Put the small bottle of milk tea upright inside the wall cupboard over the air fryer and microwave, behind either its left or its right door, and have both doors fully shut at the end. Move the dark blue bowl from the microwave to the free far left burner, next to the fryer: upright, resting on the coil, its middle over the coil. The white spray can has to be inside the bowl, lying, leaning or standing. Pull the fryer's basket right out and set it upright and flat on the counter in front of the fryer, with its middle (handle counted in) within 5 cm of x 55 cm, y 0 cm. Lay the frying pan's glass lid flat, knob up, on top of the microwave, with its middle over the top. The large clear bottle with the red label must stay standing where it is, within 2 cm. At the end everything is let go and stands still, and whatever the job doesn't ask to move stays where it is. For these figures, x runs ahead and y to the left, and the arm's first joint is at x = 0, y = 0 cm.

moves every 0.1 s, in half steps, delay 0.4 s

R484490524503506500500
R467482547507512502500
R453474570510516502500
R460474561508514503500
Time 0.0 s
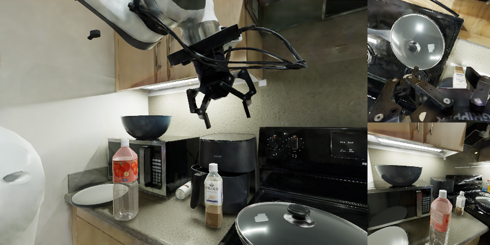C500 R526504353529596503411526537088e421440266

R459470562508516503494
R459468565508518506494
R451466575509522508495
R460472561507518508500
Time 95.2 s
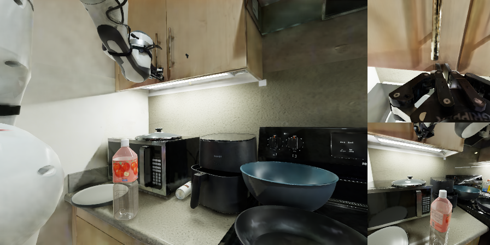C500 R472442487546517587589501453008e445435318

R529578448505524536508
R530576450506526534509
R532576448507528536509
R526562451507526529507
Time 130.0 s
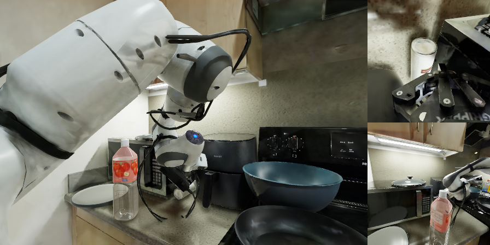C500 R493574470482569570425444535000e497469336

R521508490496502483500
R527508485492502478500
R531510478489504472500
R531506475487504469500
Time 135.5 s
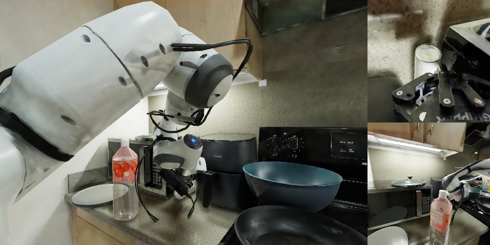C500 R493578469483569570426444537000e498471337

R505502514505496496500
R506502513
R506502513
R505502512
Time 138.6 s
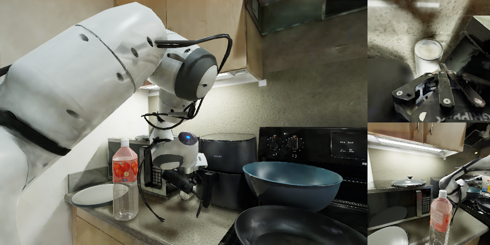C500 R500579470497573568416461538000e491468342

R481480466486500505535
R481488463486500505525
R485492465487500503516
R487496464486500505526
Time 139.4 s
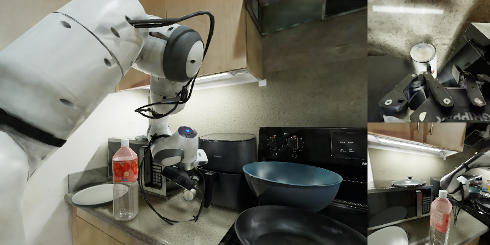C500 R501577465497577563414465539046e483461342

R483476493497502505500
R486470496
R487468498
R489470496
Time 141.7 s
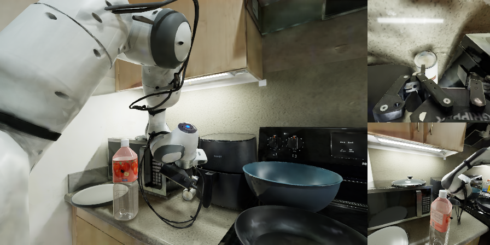C500 R498577460495581558416465541064e477456342

hold
hold
hold
R499478474494494487500
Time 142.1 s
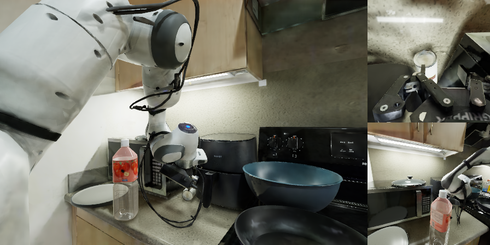C500 R498577461494581558415465540064e477456342

R495454449487484476500
R492434424480478467500
R484416403476474463500
R479406388473476463500
R479404378470478463500
R483426377471484464500
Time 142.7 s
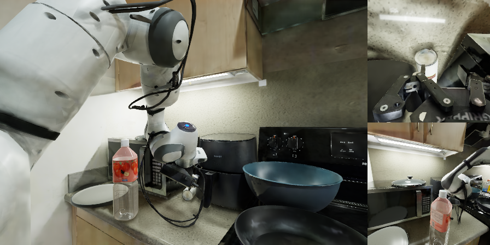C500 R499575460497582557412471537064e474454341

R488450383474490467500
R495496400478500474500
R503532421482508479500
R509566447487516485500
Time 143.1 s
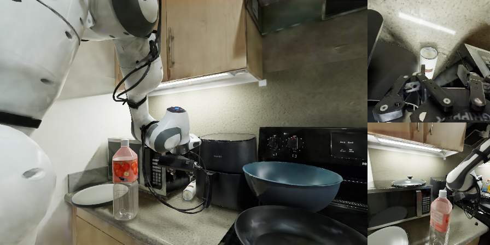C500 R498564450506588547403494524064e460444335

R515584471494522490500
R516582488499522493500
R517586507503522495500
R521586521508522493500
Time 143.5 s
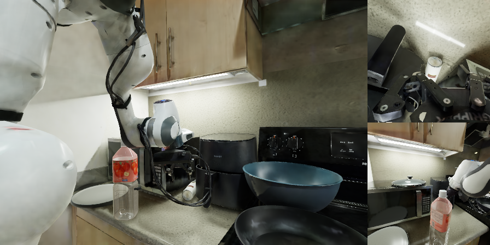C500 R498563439519591538403511521064e453440330

R521562543515516490500
R517542556521510484500
R512508569527502482500
R506486571528498481500
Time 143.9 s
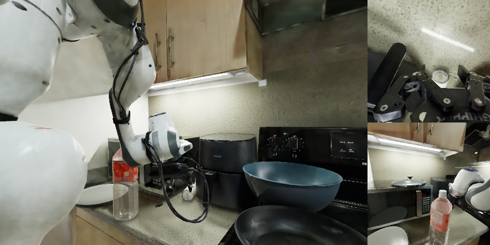C500 R499575437525590535405515529064e451444337

R506476564528496483500
R504462571532494482500
R505452578538492480500
R506462561529496485500
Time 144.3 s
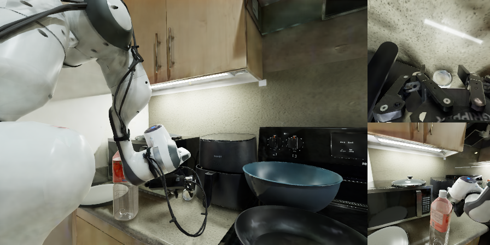C500 R500581444532585543407518533064e444452349

R507478539518500490500
R509490519509502495500
R512488508506504498500
R513488502506504500500
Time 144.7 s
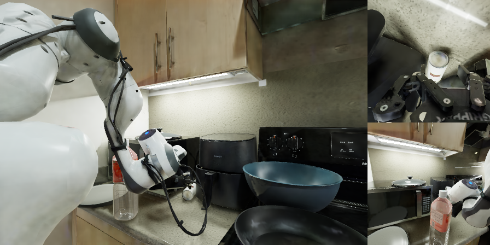C500 R499576454536574557407521531064e436458355

R511488501506504500500
R507490499504504502500
R502496499
hold
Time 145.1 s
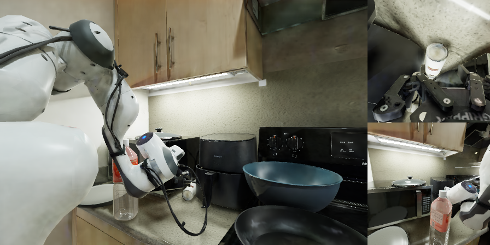C500 R499575458538570561408524530064e432462359

R496502498
R499504498
hold
hold
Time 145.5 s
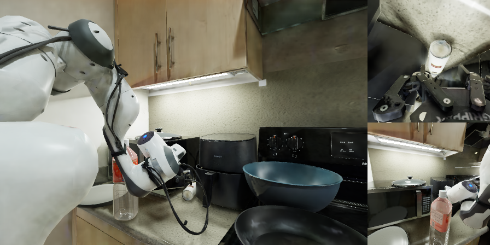C500 R501573458539569562408523532064e431462359

hold
hold
hold
R505518509499500496500
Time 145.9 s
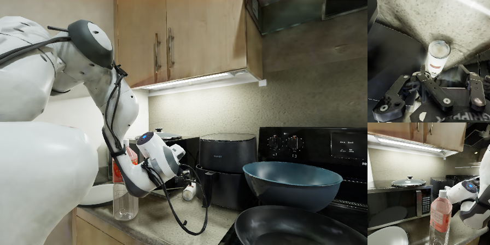C500 R500574458538569562408522532064e431462359

R509536519499498493500
R511552530498498491500
R512558538499496490500
R506550537501496492500
R507542536500496494500
R509534532
R509524529
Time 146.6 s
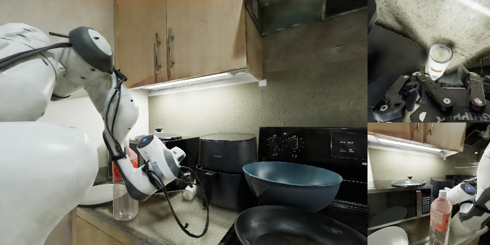C500 R501578459540569561409525532064e430466361

R510520526
R508518525
R507516523
R507516523
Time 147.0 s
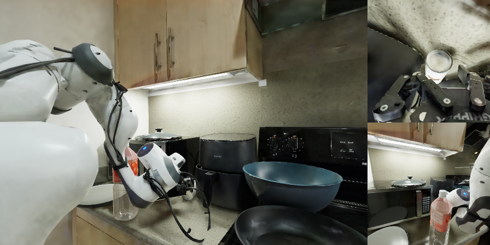C500 R502584462542568561409528531064e428473366

R507518523
R508518522
R506514519
R503510516
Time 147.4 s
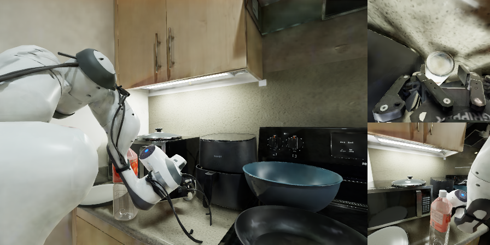C500 R504586464542567561409529530064e429475367

R501506513
R499504511
R501504510
R502502506
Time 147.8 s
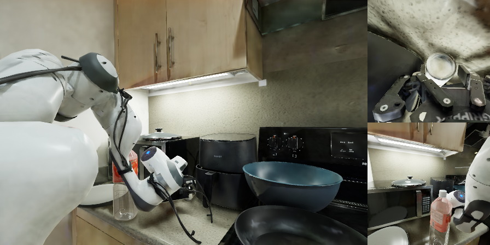C500 R505588465542567561409529530064e431477368

R503502503499500498460
R500502500499500498460
R499500498497500497460
R499500498497500497460
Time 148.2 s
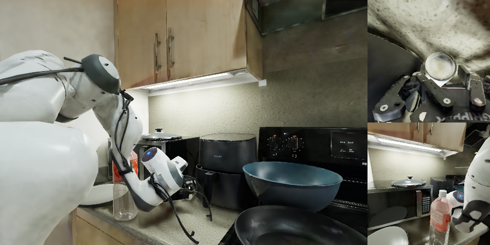C500 R504588467541567562409527531064e431478369

R499502498497500497460
R497502497499500498460
hold
hold
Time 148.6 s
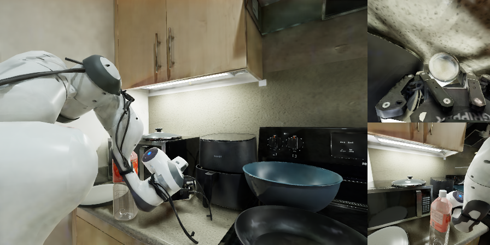C500 R505588467541567562409527531055e432478369

hold
hold
hold
hold
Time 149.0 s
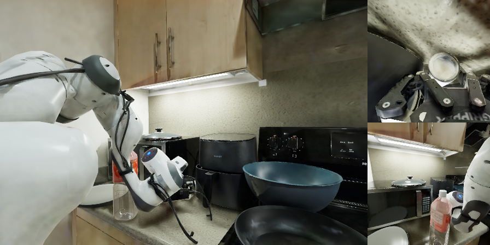C500 R505588467542567562409528531055e431478369

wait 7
R495492488500504503490
R493482480501506504490
R487460469501508510490
R479438460502508514490
R475410456504510520490
R472388456506508522490
R474362461505508524490
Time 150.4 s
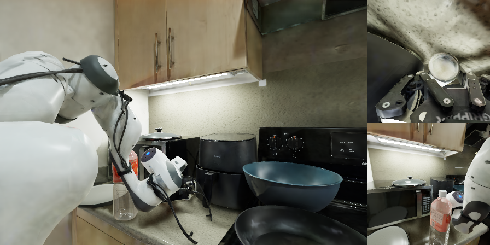C500 R504588466542567561409528532055e430477368

R477346464505506524490
R479332470505504524490
R481324472507502523490
R485320473507500520490
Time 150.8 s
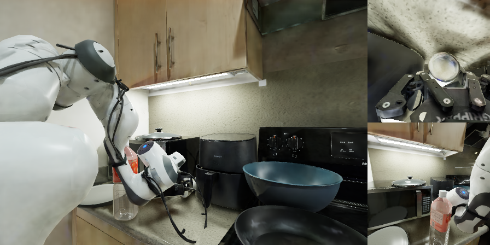C500 R501581461541569560409522536055e431468363

R488322474507498520490
R488326474509498519490
R489328475509498519490
R489328475509498519490
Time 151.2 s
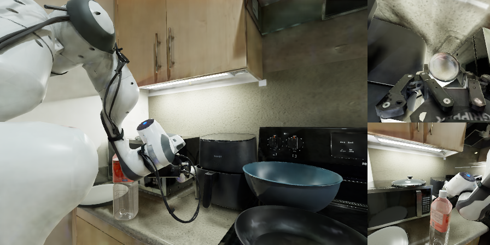C500 R498562459537572559410512541055e436452349

R490326477510500518490
R496322474509500516490
R505320472509502516490
R511360480508502509490
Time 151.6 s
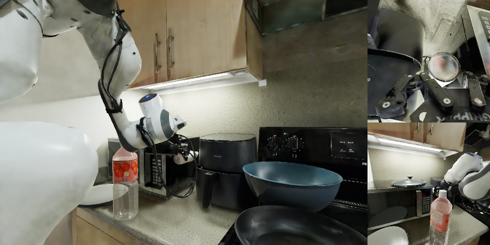C500 R496541457531574560410503543055e443440331

R528362471508506509490
R542364463507508508490
R570366444502514506490
R591366428501518504490
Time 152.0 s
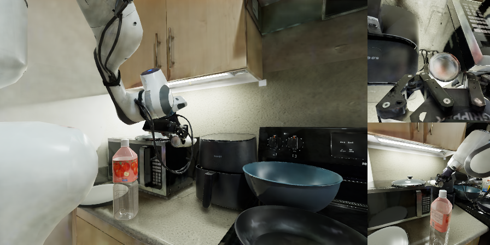C500 R494521454525576561411493545055e448434314

R579396442501514502490
R579420442500514497490
R579440444499514493490
R588450442496516493490
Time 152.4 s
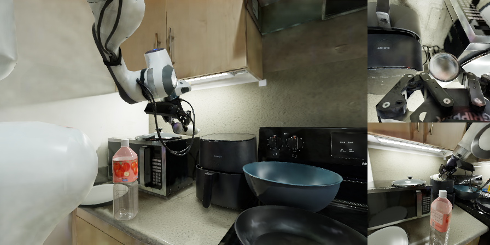C500 R498507449523577559413488549055e452433303

R575452456499514493490
R578454453499514493490
R583454449498516491490
R595456441496518490490
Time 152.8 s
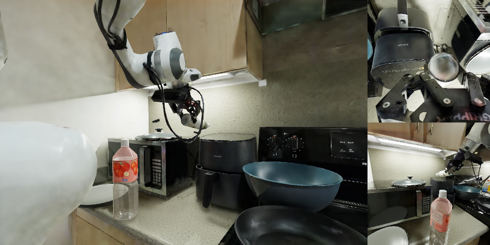C500 R507500440525579555417488554055e454433295

R581456453499514490490
R583458449499514490490
R586462446498514491490
R596464437496516490490
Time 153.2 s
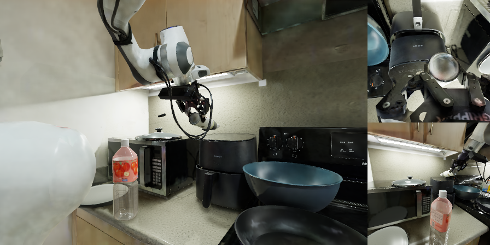C500 R515500434527581552420490559055e454433293

R584462450498514491490
R587468448498512491490
R589474447496510490490
R598480439495510491490
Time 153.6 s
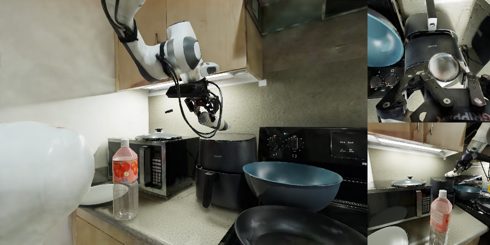C500 R525500426532583546424493564055e454433291

R586478449496508490490
R586488449495508491490
R587496451495506491490
R596508446493506492490
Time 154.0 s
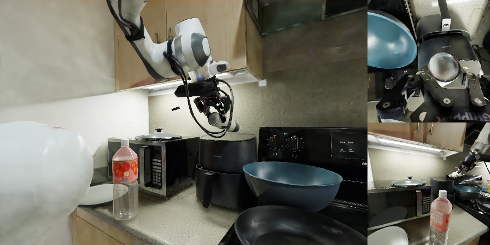C500 R534501419534584542428495569055e454433290

R584502456495504491490
R581510459496502493490
R579516463499500496490
R585528460497500497490
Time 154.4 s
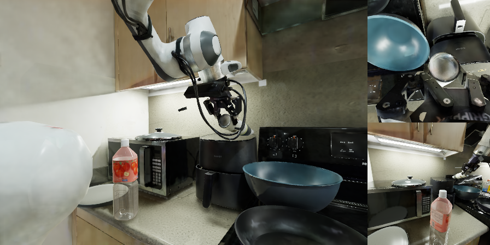C500 R542504412535585538430497571055e454433290

R574516470
R573524474500498494490
R568530478502496496490
R573540474500494497490
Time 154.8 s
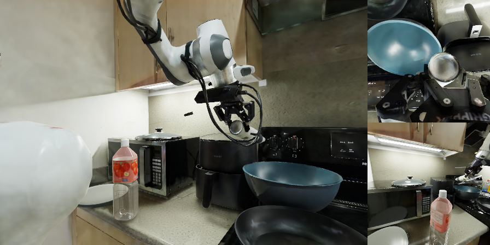C500 R550510405535588533431500572055e455433292

R565528478502496496490
R568532475500496494490
R570536476500496494490
R573540474500494494490
